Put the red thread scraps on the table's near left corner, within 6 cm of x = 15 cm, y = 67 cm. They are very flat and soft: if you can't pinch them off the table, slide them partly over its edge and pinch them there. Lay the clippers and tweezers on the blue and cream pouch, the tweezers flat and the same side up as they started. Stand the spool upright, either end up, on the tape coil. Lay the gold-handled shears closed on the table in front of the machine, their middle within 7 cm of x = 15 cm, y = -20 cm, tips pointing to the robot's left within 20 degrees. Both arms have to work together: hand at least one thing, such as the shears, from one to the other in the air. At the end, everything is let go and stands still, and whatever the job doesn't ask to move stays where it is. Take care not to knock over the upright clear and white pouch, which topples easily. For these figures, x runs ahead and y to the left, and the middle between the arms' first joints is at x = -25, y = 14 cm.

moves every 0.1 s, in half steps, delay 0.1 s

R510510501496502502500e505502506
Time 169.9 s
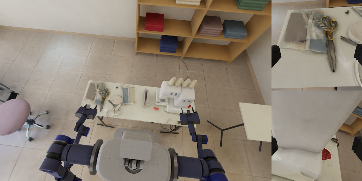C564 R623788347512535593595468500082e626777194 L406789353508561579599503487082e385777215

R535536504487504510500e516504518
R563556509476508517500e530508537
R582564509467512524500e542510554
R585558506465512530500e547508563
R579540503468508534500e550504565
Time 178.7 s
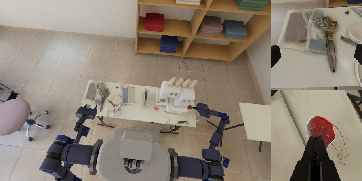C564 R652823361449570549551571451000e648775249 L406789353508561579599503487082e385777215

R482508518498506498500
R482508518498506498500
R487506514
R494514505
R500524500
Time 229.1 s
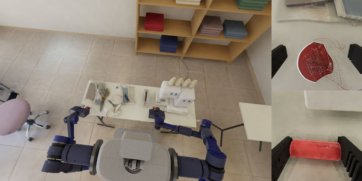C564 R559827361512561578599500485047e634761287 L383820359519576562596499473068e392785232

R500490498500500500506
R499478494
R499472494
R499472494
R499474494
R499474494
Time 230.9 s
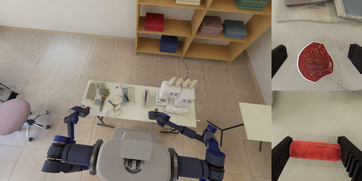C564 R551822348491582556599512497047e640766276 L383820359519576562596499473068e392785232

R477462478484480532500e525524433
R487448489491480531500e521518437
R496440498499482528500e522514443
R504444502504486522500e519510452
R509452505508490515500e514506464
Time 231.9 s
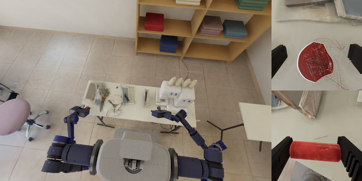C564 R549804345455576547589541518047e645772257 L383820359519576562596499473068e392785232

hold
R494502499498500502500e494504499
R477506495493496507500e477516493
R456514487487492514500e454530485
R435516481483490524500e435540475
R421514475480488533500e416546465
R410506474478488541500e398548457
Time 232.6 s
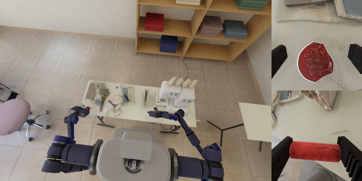C564 R536807342439572534579558520047e632779251 L383820359519576562596499473068e392785232

R407494476477490549500e386544451
R413482482480494557500e377536446
R426474488487498562500e374526440
R443470498489506564500e374514440
R462470506493514559500e381504445
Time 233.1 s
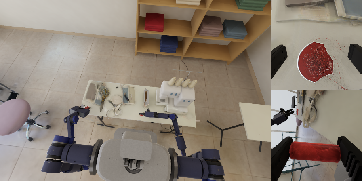C564 R515802338409534522538592513047e602787238 L383820359519576562596499473068e392785232

R481474510496520555500e391494448
R499482512498522549500e406488456
R510490513497522541500e422486467
R511498509497520529500e443488474
R508500503500512516500e468492484
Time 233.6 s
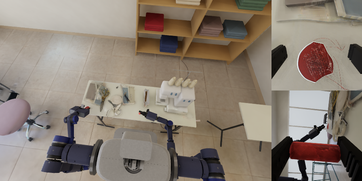C564 R514798341408497539500600509047e579786228 L383820359519576562596499473068e392785232

R504500502499504506500e487496495
hold
hold
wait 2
L521500504500504498500e500502504
L574500512500516496500e510504513
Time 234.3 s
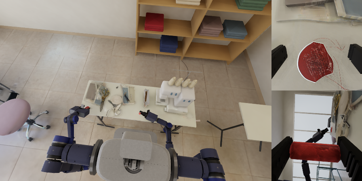C564 R515799341409494541497600508047e576785226 L384820360519576562596499471068e393786234

L639496520501528494500e523506524
L698488520503540490500e534508530
L743474508505548487500e541508538
L767458492507554487500e547506541
L776446468509560489500e553504544
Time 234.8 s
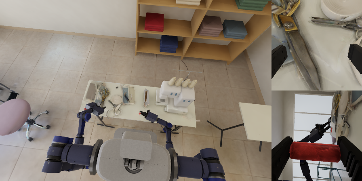C564 R515799341409494541497600508047e576785226 L439815362548571551577493437068e401787241

L768436447511560491500e555500544
L748430429513556490500e553498540
L712430419513552492500e548496537
L672438420511544495500e542496533
L621452436510532497500e533496524
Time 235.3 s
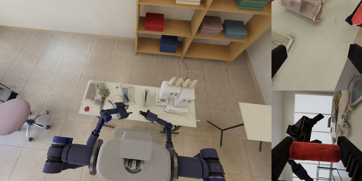C564 R515799341409494541497600508047e576785226 L502797344573563527536497407068e413787251

L568472460508520499500e520496514
L524490485502508500500e507498505
L504500498
hold
hold
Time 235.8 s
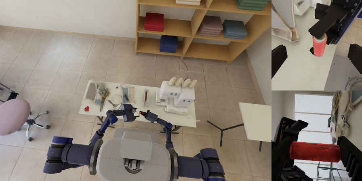C564 R515799341409494541497600508047e576785226 L511794338576561521527499404068e417786254

hold
L506504499502500500474
L510508501502500500474
L510508501500500500486
L508508501
L508508501
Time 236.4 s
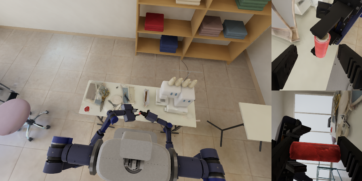C564 R515799341409494541497600508047e576785226 L512795339576561522528499404044e417786254

L508506501
L506506501
L506506501
L506504501
L504504502
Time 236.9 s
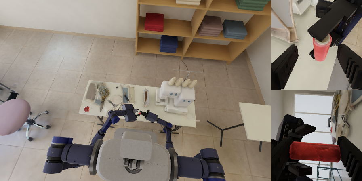C564 R515799341409494541497600508047e576785226 L514797339576561521528499404043e418786254

L504504502
L504504502
hold
L502502500
L504504500
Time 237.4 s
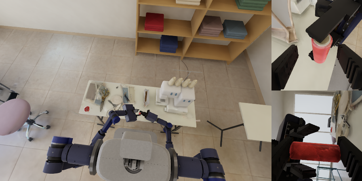C564 R515799341409494541497600508047e576785226 L515798339576561521528499404043e418786254

L506504501
L504504502
L504502502
L504502502
L504504502
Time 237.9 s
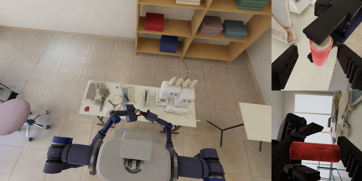C564 R515799341409494541497600508047e576785226 L516799339576561521528499404043e419786254

L504502502500500500466
L502500500500500500466
L500500500500500500480
L500500500500500500493
L500500500500500500493
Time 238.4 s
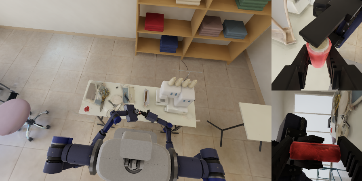C564 R515799341409494541497600508047e576785226 L517799339576561521527499404017e419786254

L500500500500500500493
R500500500500500500520
R500500500500500500520
R500500500500500500509
hold
hold
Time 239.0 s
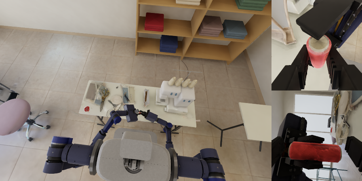C564 R515799341409494541497600508067e576785226 L517799339576561521527499404017e418786253

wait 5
L453504546500480498490e485502492
L357506623501444494490e463506474
L331506628504440496490e460506470
L414506556502472500490e480502486
L485502510
hold
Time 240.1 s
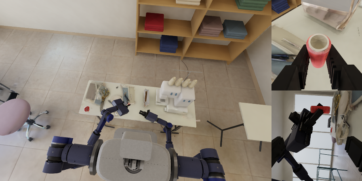C564 R515799341409494541497600508067e576785226 L491800361566559546557501418017e412787250

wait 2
L437534549496478500490e490502499
L313594628493436505490e473504497
L287600627495432507490e471504497
L395546554500470504490e488502497
L479508510
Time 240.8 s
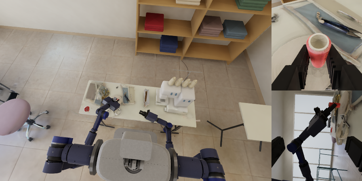C564 R515799341409494541497600508067e576785226 L459816380544563565583500444017e409787249

hold
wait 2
L500512500
L500522500
L500516500
L500508500
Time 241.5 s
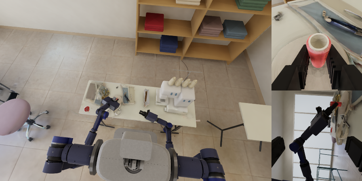C564 R515799341409494541497600508067e576785226 L460818381544562565583500444017e409787249

L500508500
L500506500500502502524
L500502500500502502524
L500500500500500500514
hold
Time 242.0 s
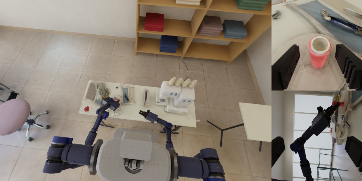C564 R515799341409494541497600508067e576785226 L460819381544562565583500444040e409787249

hold
hold
L495490494500500500515
L490480487500500500515
L490478487500500500506
L493484489
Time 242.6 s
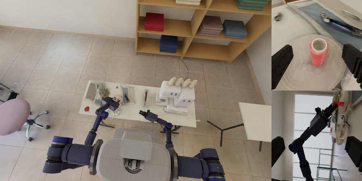C564 R515799341409494541497600508067e576785226 L459815379544562565583499444054e409787248

L490484487500500500513
L490482485500500500513
L490480485500500500505
L493482489
L497494494
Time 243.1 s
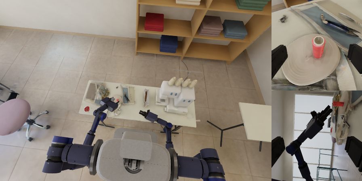C564 R515799341409494541497600508067e576785226 L457810376544562565583500444067e408787245

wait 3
R498500500e498500500
R490496497498496498500e498500504
R479492494496492498500e497500512
R471488493494488499500e494500519
R465484492492484497500e493498525
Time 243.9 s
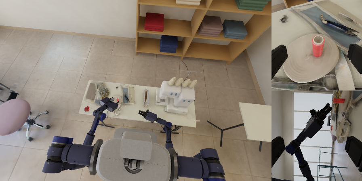C564 R511797340407496536497600504067e575785229 L457810376544562565583500444067e407787245

R460484488489480495500e491498529
R456484485487478491500e490496533
R454482485485478490500e488496536
R454484483480478486500e488494540
R456488481480478482500e487492542
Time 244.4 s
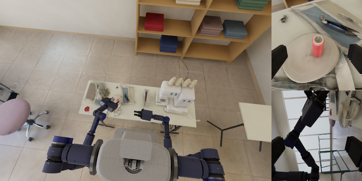C564 R499793336402509516507599488067e572784237 L457810376544562565583500444067e407787245

R462490482479478478500e485490546
R466492484475480475500e486488550
R472494487475484471500e486488550
R481496488476488467500e484486550
R491496493474492463500e483484548
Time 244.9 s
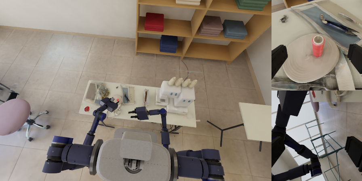C564 R491792331406535495535588467067e568781250 L457810376544562565583500444067e407787245

R500498498473498461500e484480550
R506496503475504459500e483480548
R515494506477508456500e483478548
R521490512479514456500e483476546
R528486515481520456500e483476544
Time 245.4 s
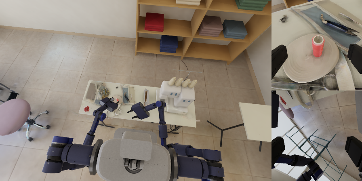C564 R494791332427567486562556445067e564775263 L457810376544562565583500444067e407787245

R532482518483524458500e485474544
R537478520485528459500e485474542
R539474522488530461500e484474538
R539470522492532463500e486472536
R538466520494534466500e488474532
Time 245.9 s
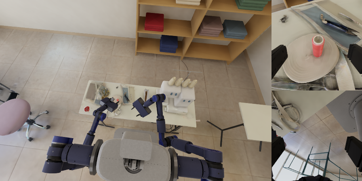C564 R504785337454589492557522421067e560768273 L457810376544562565583500444067e407787245

R536464518495536470500e487476530
R536466516497534474500e489476527
R532466514499532478500e491480523
R527468511500530480500e490480519
R523472507500524484500e492484517
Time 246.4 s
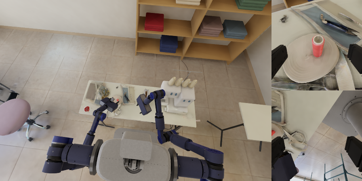C564 R514776341475597500532508406067e557763280 L457810376544562565583500444067e407787245

R517478506501518490500e495488513
R513484505501514492500e495490509
R506490501500508496500e496494504
R502496500e498498502
hold
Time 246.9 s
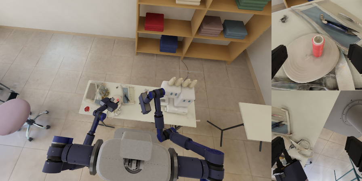C564 R517773341481598502523507403067e556760282 L457810376544562565583500444067e408787245

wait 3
L484504502498494500500e502500498
L444514506492478503500e507498489
L400522507488460503500e512498481
L371526501488448503500e515496472
L364526491491446505500e515494470
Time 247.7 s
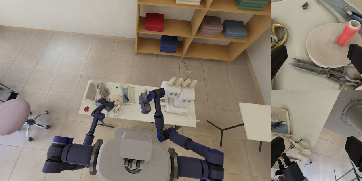C564 R517773341481598502523507403067e556760282 L437815377525567570595498468067e409787242

L382520487493456507500e513496474
L426512488496472504500e508498485
L473504495498488500500e503498494
L496500498
hold
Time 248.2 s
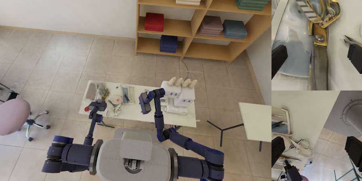C564 R516773341481598502523507403067e556760282 L419818374506571570600500491067e411786238

hold
hold
L502512502502504500479
L504524502502506500479
L502528502500506500490
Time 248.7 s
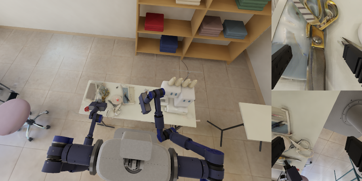C564 R516773341481598502523507403067e556760282 L421819375509570571599499489050e410786237

L502520502
L500518500
L500520500
L500520500
L500516500
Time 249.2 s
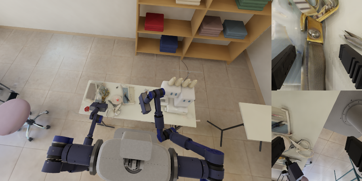C564 R516773341481598502523507403067e556760282 L421825375510570571599499487048e409786237

L498508500500500500460
L500502500500500500460
L502500500500502500466
L500500498500500500481
L500502498500500500481
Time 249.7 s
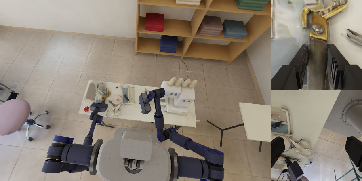C564 R516773341481598502523507403067e556760282 L421826376510569571599499487020e409786237

L500502500500500500481
L500488500
L500476500
L500474500
L500470500
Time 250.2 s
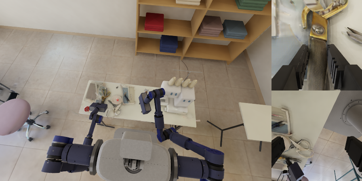C564 R516773341481598502523507403067e556760282 L420824374509571570599499488020e409786237

L500472500
L500472502
L500484502
L500496502
hold
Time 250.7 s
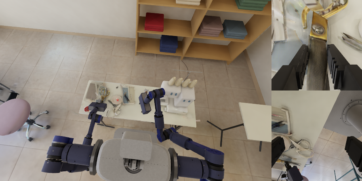C564 R516773341481598502523507403067e556760282 L420819374509571570599499488020e408786238

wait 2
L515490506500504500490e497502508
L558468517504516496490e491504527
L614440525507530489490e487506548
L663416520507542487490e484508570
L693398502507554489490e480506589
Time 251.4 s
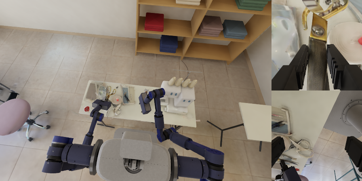C564 R516773341481598502523507403067e556760282 L444807378529567569594493467003e406787248

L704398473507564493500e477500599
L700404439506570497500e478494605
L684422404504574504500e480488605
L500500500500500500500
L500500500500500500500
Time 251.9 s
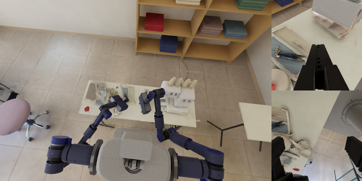C564 R516773341481598502523507403067e556760282 L483786369559561552570493429000e402786269

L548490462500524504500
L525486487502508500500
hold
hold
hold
